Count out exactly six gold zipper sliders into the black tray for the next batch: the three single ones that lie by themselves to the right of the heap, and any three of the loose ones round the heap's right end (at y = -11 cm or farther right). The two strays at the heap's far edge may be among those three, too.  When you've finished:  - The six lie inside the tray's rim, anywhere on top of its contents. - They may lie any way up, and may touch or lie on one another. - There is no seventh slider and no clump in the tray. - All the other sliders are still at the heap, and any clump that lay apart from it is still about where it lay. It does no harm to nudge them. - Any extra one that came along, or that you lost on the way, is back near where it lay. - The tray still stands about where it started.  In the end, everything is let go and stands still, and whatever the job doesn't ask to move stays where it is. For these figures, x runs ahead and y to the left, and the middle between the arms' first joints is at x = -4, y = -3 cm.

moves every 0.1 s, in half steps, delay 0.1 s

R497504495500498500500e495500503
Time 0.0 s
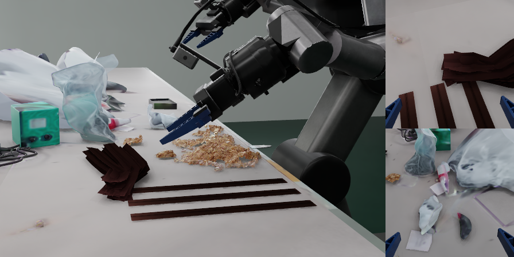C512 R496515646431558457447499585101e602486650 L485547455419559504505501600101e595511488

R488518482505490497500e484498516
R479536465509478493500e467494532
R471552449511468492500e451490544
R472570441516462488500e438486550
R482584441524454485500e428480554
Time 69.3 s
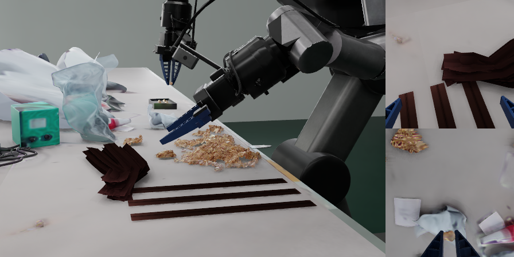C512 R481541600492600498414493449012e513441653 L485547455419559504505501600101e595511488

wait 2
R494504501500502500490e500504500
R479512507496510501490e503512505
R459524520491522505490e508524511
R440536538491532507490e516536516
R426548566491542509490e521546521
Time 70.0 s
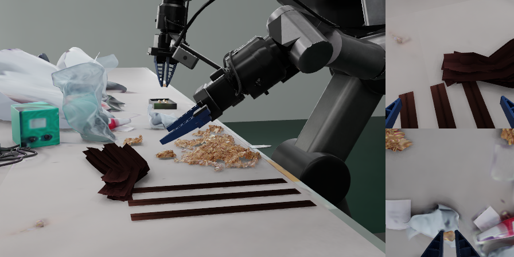C512 R475544602489599495410488459012e514444654 L485547455419559504505501600101e595511488

R422558596490550511490e529552526
R426566635494556511490e538554530
R438570675498560512490e544552531
R462570709504562513490e552548532
R490564735510562512490e556542532
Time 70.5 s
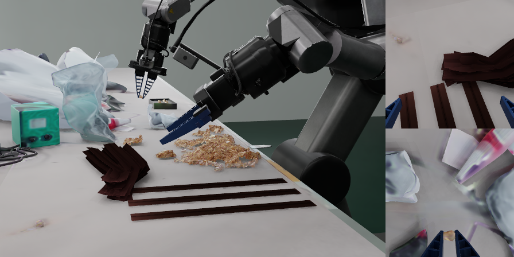C512 R455557633475597497403475504012e523455661 L485547455419559504505501600101e595511488

R521554749515558510490e558536531
R547542749517554509490e557528528
R568528732519546507490e553520524
R572514698520538505490e546514521
R565506651516528502490e534508515
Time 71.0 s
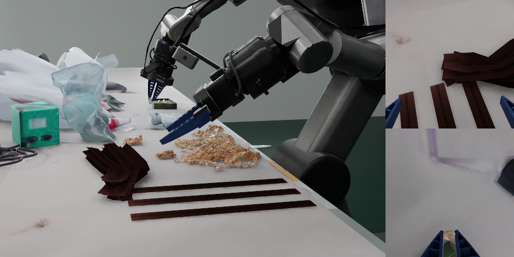C512 R462566691470593523417463542011e535462667 L485547455419559504505501600101e595511488

R545502591510516501490e521504509
R523502536504506501490e512502504
R507502509
hold
hold
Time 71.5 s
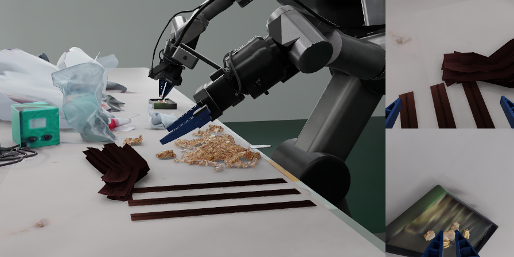C512 R469567707471591531423459548011e539464669 L485547455419559504505501600101e595511488

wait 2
R502510500
R502520500
R500518498
R500514500
R500506500500500500514
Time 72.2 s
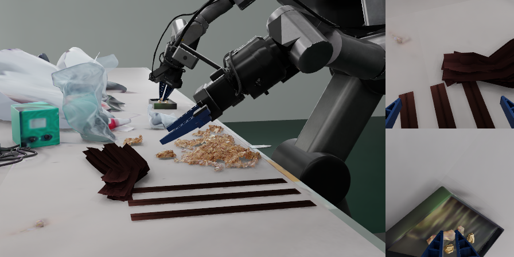C512 R469570707471591531423459548011e539466668 L485547455419559504505501600101e595511488

R500504498500500500510
R500502498500500500507
hold
hold
hold
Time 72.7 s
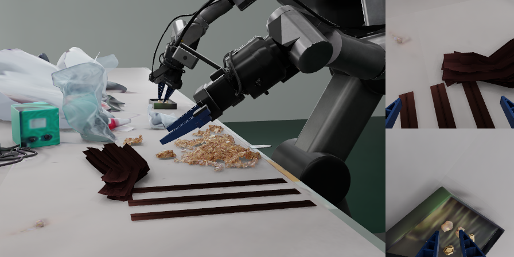C512 R469570707471590531423459548021e539465668 L485547455419559504505501600101e595511488

R507484493
R512464488
R522440487500498498525
R525426481500500498525
R527418480502500498540
R527420478502498498528
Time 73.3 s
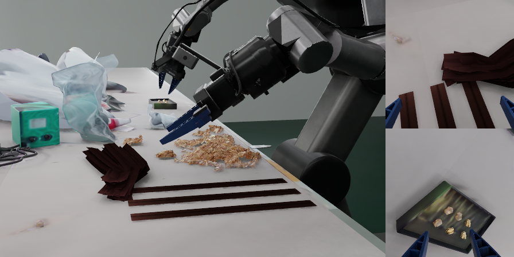C512 R473558702471591530423459550049e543453673 L485547455419559504505501600101e595511488

R525434483502496498536
R520448487502498500523
R511472494500500500512
R504490501
hold
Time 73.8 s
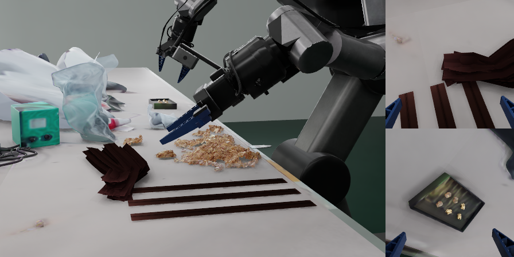C512 R477545698471591531423459548090e545436675 L485547455419559504505501600101e595511488

hold
hold
hold
hold
hold
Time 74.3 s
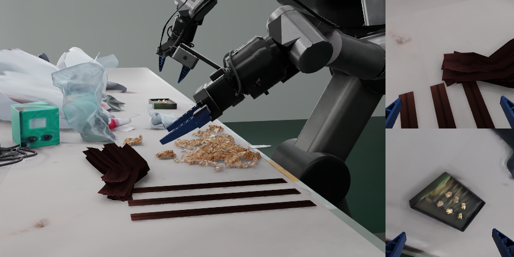C512 R477545698471591531423459548090e545436675 L485547455419559504505501600101e595511488

hold
hold
hold
hold
hold
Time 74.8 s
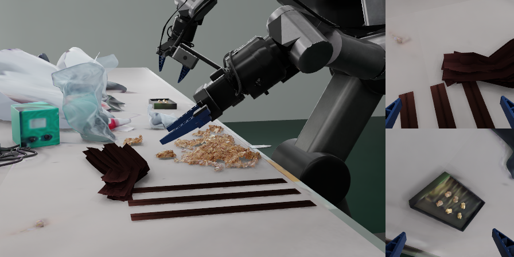C512 R477545699471591531423459548090e545436675 L485547455419559504505501600101e595511488

hold
hold
hold
hold
hold
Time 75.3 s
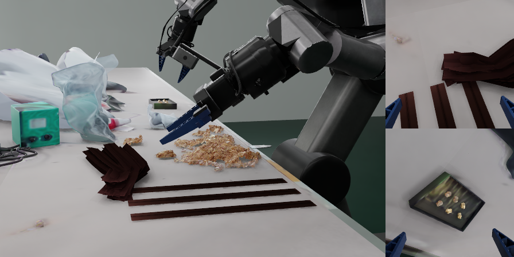C512 R477545699471591531423459548090e545436675 L485547455419559504505501600101e595511488

done
